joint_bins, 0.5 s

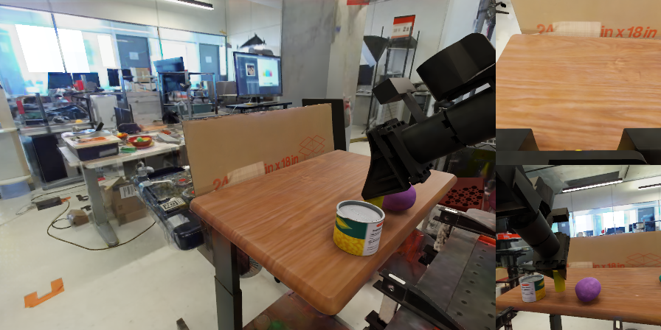R joints 5 98 51 8 -1 -1, 432 41 56, 79 9 -61, 12 -99 0, 26. Camera 260 439 240, 75 -57 -33, -61 -80 -1

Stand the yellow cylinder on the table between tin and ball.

130 128 126 130 129 127 0
